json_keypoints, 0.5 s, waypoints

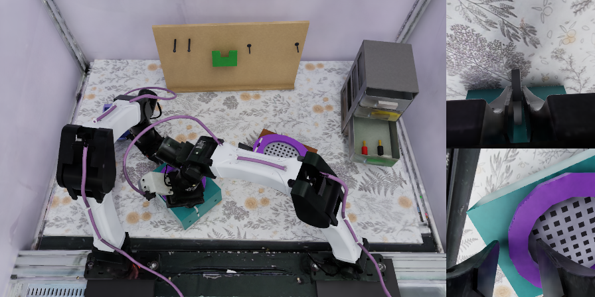R 165 131 103, -15 42 -90, 94 33 0, 42. L 320 240 44, 3 2 -100, 67 -75 0, 10. Camera -173 12 972, 50 2 -87, 1 -100 -2
{"right": {"points": [182.3, 80.8, 211.1, 135.1, 120.5, 103.5, 194.0, 140.9, 103.2]}, "left": {"points": [316.9, 236.7, 164.0, 330.4, 228.5, 44.1, 310.5, 250.8, 44.1]}}

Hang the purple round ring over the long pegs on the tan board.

{"right": {"points": [182.7, 81.8, 210.4, 135.8, 122.5, 103.1, 195.2, 143.1, 103.3]}, "left": {"points": [320.9, 239.5, 164.8, 334.2, 237.1, 45.2, 320.8, 252.0, 45.1]}}
